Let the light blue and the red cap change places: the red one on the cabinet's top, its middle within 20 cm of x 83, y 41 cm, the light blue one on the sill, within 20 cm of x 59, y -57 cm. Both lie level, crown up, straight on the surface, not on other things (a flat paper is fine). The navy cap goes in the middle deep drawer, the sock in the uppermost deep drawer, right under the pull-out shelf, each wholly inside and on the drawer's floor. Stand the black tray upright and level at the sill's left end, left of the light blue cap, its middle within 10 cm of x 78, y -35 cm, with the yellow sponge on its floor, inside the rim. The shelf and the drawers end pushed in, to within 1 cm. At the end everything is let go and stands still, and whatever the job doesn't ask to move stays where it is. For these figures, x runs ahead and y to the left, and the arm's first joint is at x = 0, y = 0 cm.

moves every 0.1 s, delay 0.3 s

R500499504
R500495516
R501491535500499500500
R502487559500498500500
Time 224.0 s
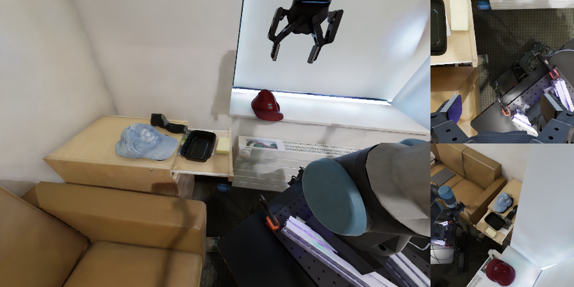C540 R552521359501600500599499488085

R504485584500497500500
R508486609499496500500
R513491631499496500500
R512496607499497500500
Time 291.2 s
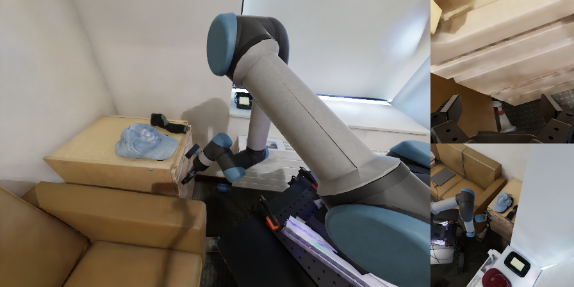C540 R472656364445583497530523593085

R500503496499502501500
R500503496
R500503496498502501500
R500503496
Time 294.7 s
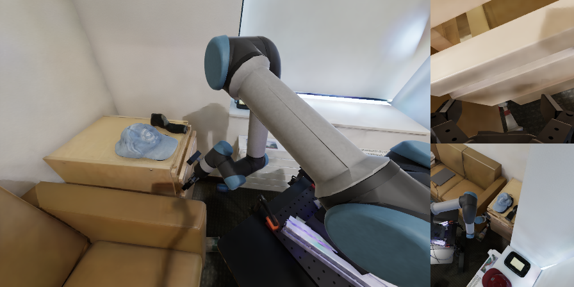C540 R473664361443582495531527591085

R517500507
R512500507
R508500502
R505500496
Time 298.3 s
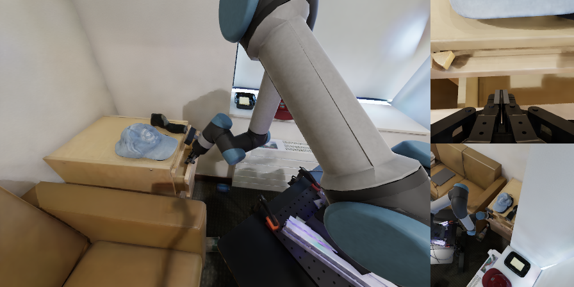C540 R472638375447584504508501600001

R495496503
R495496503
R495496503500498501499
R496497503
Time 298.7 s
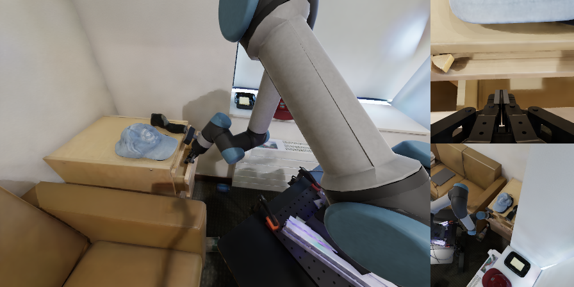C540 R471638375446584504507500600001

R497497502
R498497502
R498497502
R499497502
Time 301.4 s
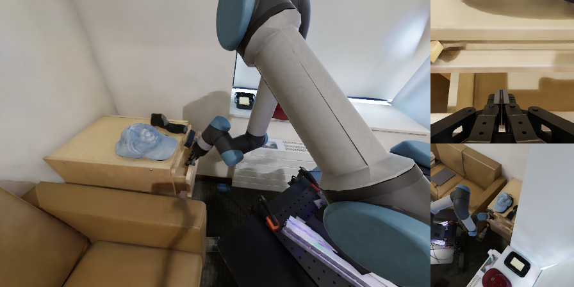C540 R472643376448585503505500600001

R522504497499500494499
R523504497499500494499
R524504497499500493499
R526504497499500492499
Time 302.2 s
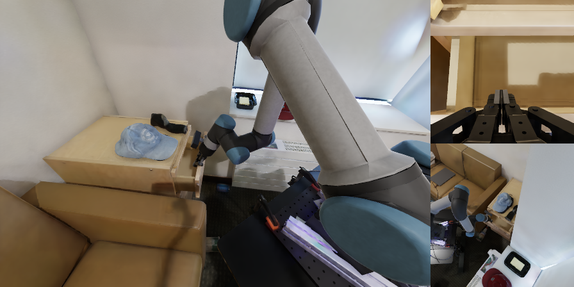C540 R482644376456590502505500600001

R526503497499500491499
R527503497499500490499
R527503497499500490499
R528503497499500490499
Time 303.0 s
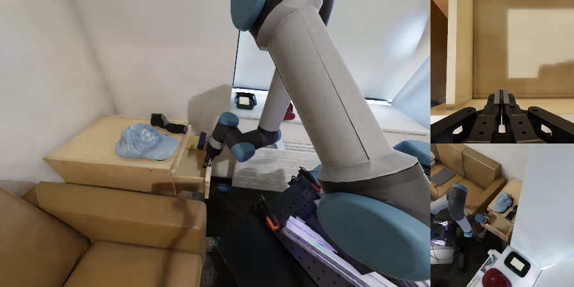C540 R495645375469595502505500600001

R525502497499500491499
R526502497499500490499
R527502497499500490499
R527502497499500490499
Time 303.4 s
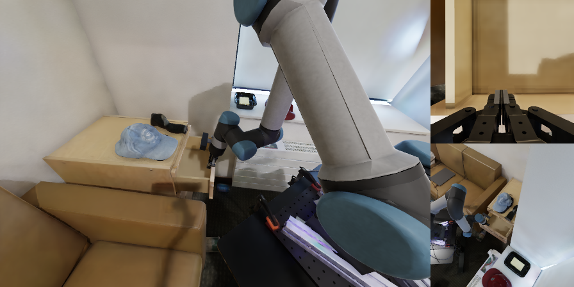C540 R500645375476597501505500600001

R523502497499500492499
R517502498499500494499
R511501498499500496499
R505484498
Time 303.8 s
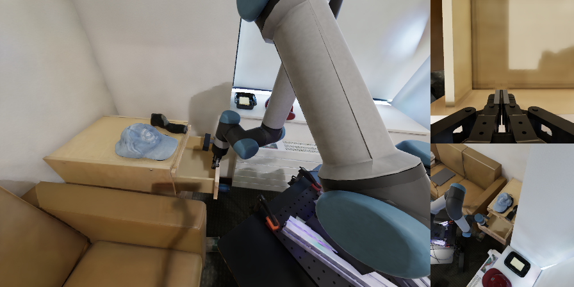C540 R505646374483598501505500600001

R500466499
R483454512500502498514
R467446524500503498508
R454444536500504497518
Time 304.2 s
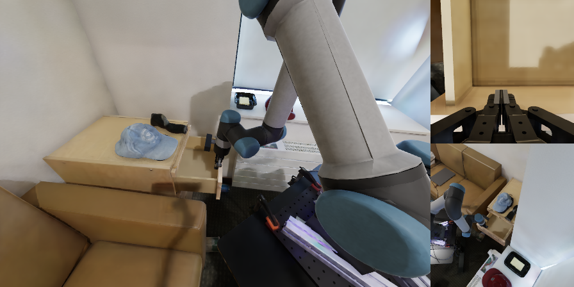C540 R509645374487599501505500600001

R444443544499505497518
R455456535499504498520
R452455537499504498517
R450454539500504497513
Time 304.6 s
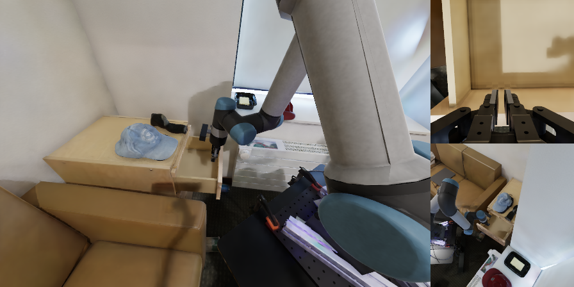C540 R503633379489599501507500600010

R445450544500505497519
R440446548500505497513
R452457537500504498519
R451456538500504498519
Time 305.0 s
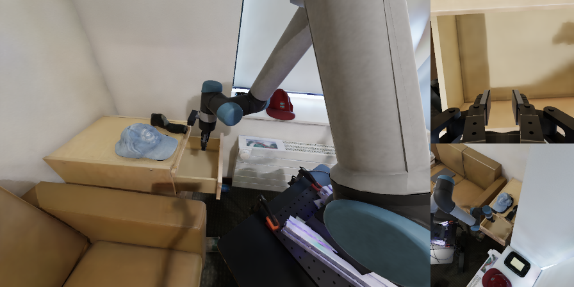C540 R491622388491600500511501599027

R449455539499504497513
R444452543499505497519
R440449547499505496513
R453461536499504497519
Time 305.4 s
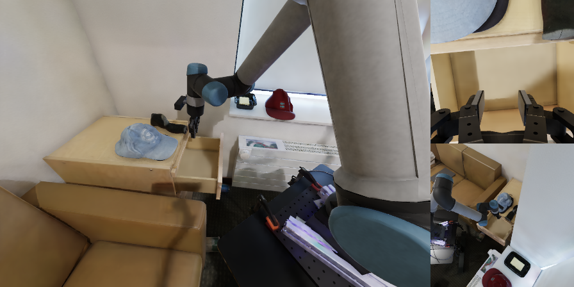C540 R478610399493600501514500599041

R452460536499504497519
R451460538499504497513
R445456542499505497519
R441452546499505497513
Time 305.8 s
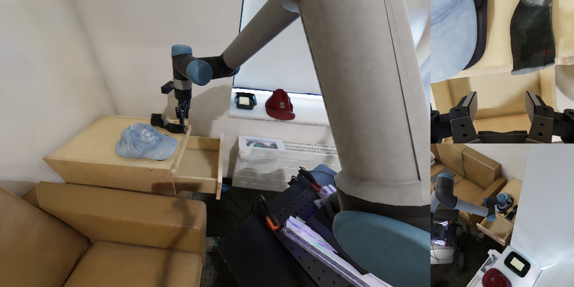C540 R466600408495600501518500598053

R438450548499506496519
R452462536499504497519
R452462536499504497513
R466475524499503498510
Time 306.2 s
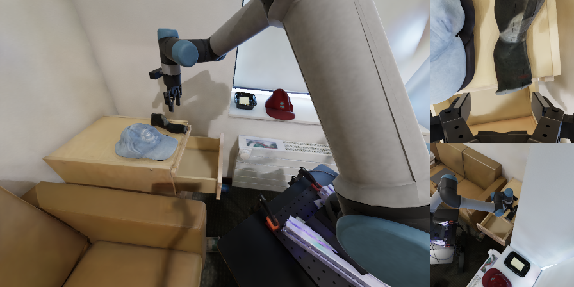C540 R452587420497600500522500598069

R476485516
R486494508
R493500503
R496503501
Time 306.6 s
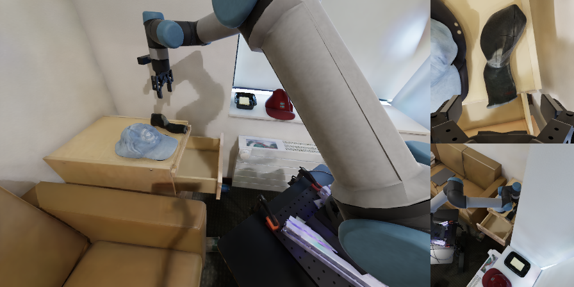C540 R441577429499600500525500597085

R498504499
R499505499
R500504499
R500503499
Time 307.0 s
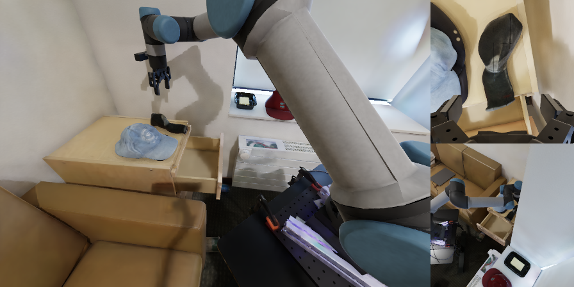C540 R439575430499600500526500596085

hold
hold
hold
hold
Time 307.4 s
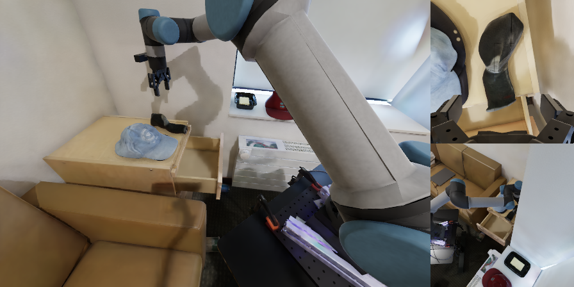C540 R438576430500600500526500596085

R500505500
R499511500
R499516499
R498521499
R498524499500501500500
R498525499
R498525499
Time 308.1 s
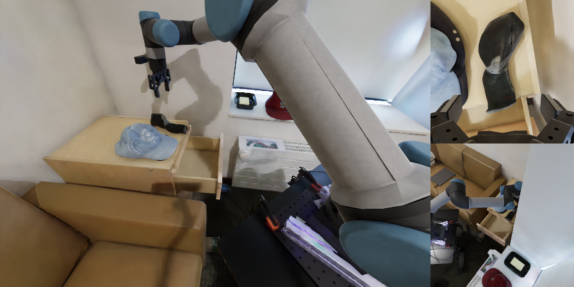C540 R438578430500600500526500596085

R498525499
R498525499500501500500
R498525499
R498526499
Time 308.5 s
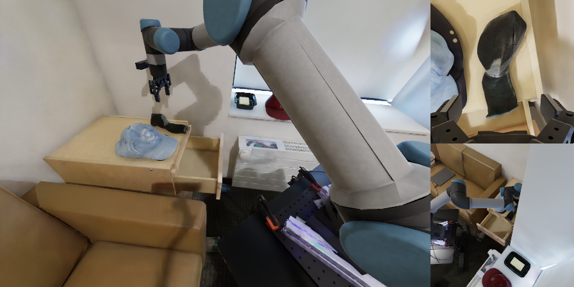C540 R438584430500600500527500596085

R498526499500501500500
R498526499
R498526499
R499526498500502500500
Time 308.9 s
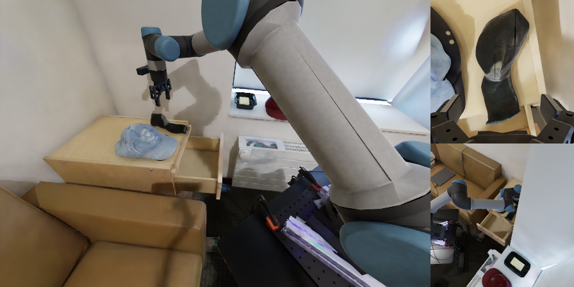C540 R437590430500600500527500596085

R499525498
R499525499
R499525499
R499526499
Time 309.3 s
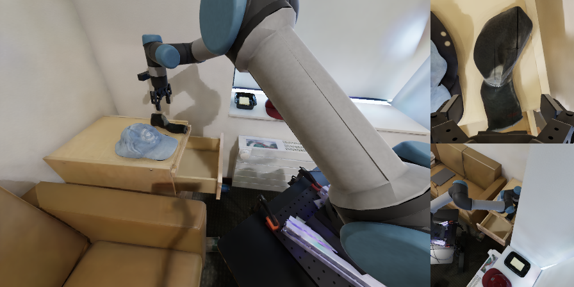C540 R437596429500600500528500596085

R499526499
R499526499
R499526499
R499526499
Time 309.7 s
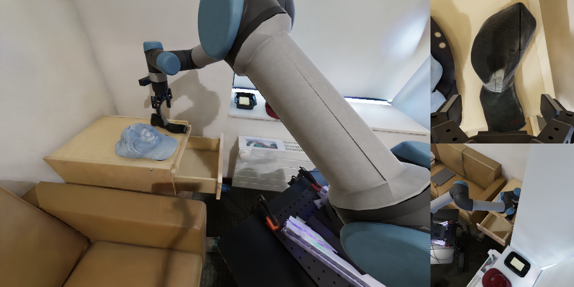C540 R437601429500600500529500596085

R499525499
R499520500
R499518500
R499517500
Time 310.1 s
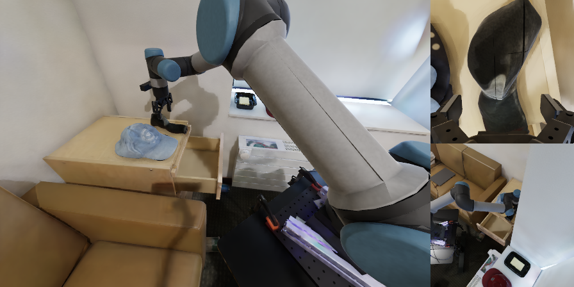C540 R436607429500600500529500596085

R500517500
R500517500
R500516500
R500515500
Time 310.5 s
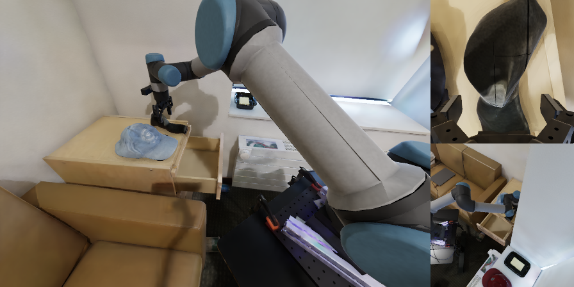C540 R436612429500600500529500596085

R500514500
R500513500
R500512500
R500510500
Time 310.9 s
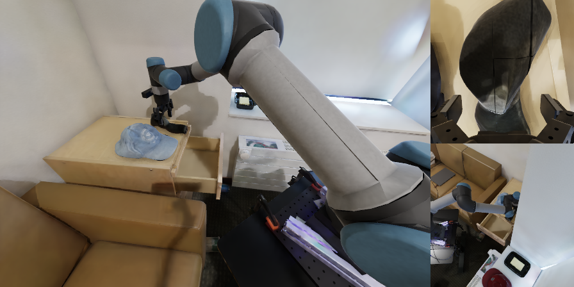C540 R436615429500600500529500596085

R500509500
R500509500
R500508500
R500507500
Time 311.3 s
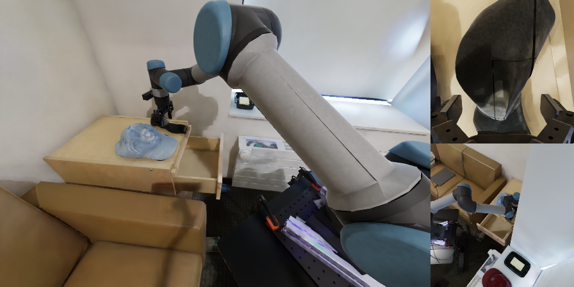C540 R436618429500600500529500596085

R500506500
R500506500
R500506500
R500506500
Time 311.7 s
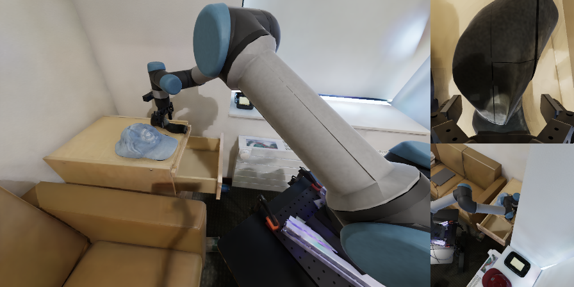C540 R436620429500600500529500596085

R500505500
R500505500
R500505500
R500505500
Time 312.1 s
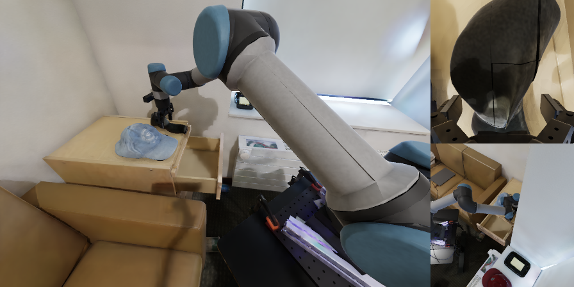C540 R436621429500600500529500596085

R500505500
R500505500
R500505500
R500504500
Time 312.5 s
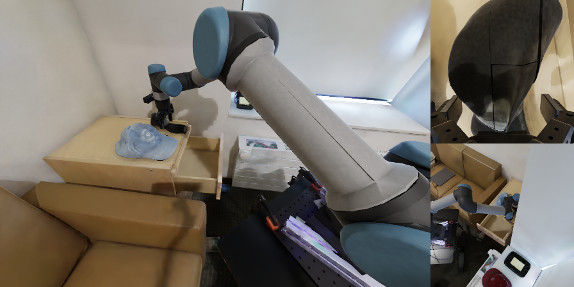C540 R436622429500600500529500596085

R500503500
R500502500500501500460
R500502500500501500460
R500501500500501500460
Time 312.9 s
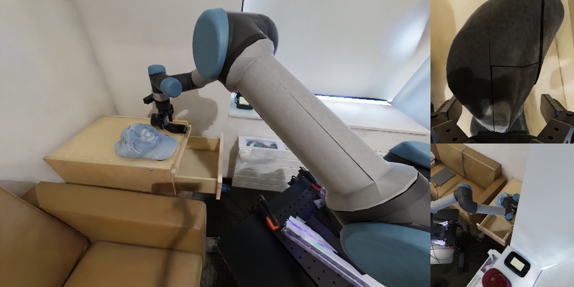C540 R436623429500600500529500596085

hold
R500501500500500500460
R500501500500500500460
R500500500500500500460
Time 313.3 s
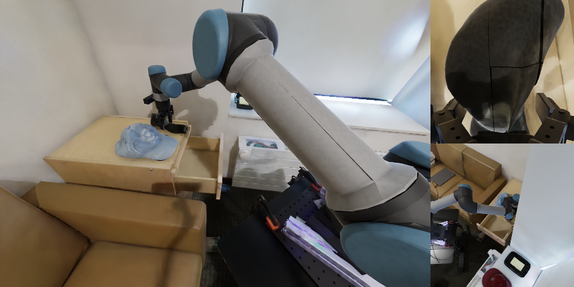C540 R436623429500600500530500595068

R500500500500500500460
R500500500500500500460
R500500500500500500460
hold
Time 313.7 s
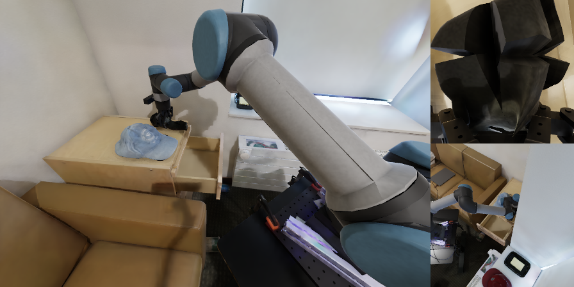C540 R436623429500600500530500595044

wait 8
R501478499
R502456499
R513440494500505500490
R523429489500510500490
R538428483500518500490
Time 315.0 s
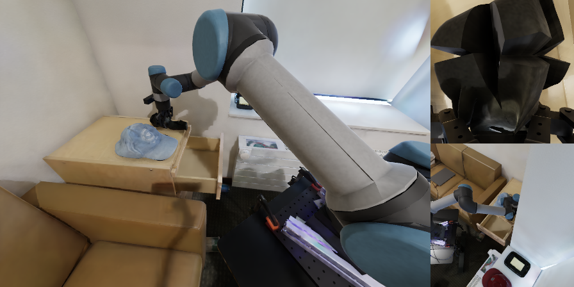C540 R436623429500600500530500595043

R551431478501523500490
R543448482501520500490
R548450479501522500490
R552451478501524501490
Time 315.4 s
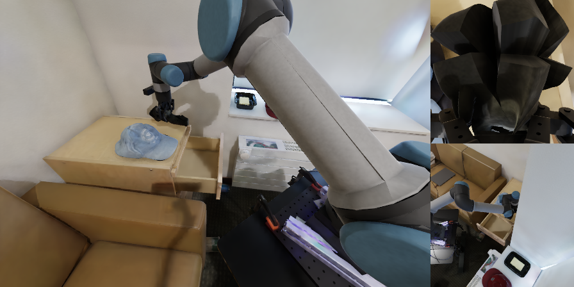C540 R441609426500600499537501593043

R558448475501527501490
R563444472501529501490
R550455479501523501490
R551454477501523501490
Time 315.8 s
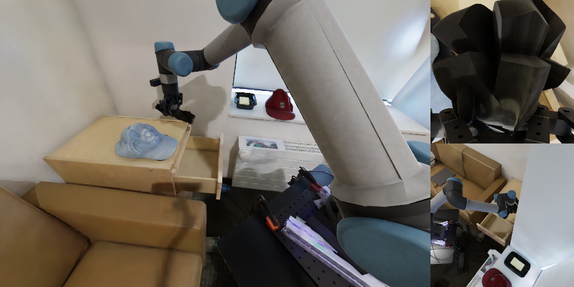C540 R453598420501600499554500584042

R553453477501524501490
R558449474501527501490
R563446472501529501490
R566444470501530501490
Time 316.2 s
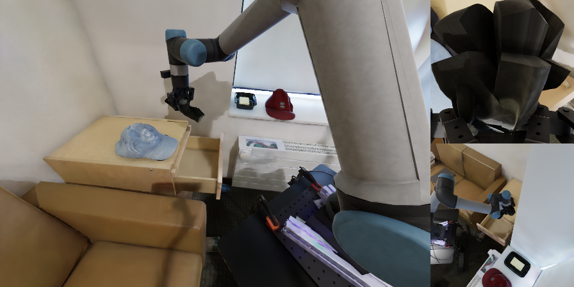C540 R466588414501600499570500571041

R551456477501524501490
R552456476501524500490
R537467483501517500490
R526476488501512500490
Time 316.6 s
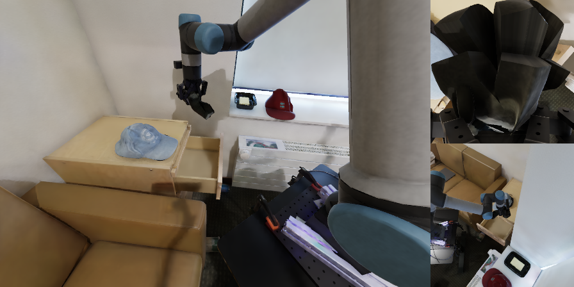C540 R479578409500600499583500556041

R516483493501507500490
R509489497500504501490
R505492499
R503494500
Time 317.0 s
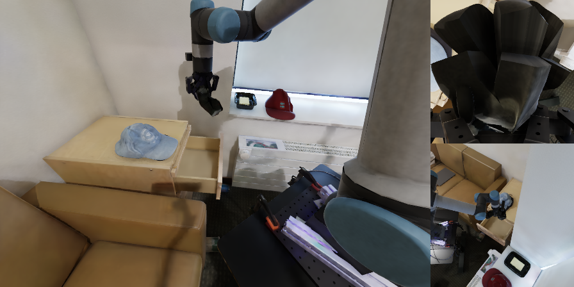C540 R490569404501600499592500540041

R501495500
R500496500
R500498500
hold
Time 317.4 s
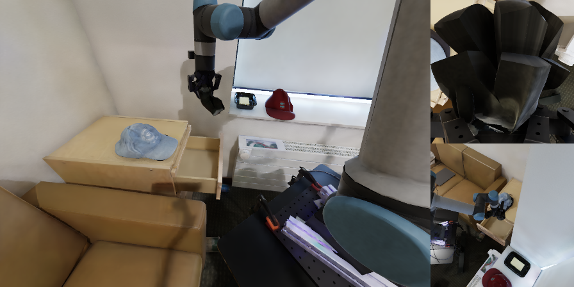C540 R492568403500600499593500537041

hold
hold
hold
R498509503
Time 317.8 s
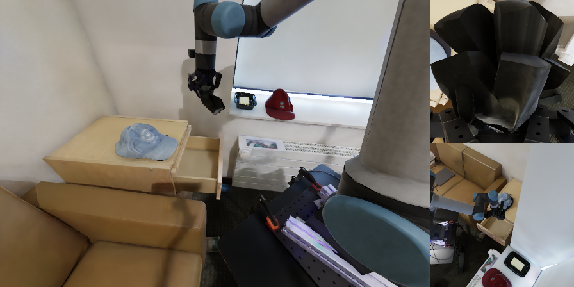C540 R492566403500600499593501537041

R493530509500503499490
R488561516500507499490
R483599522500512499490
R480635523500517500490
R484615517500514500490
R487637511500517500490
R492603505500512500490
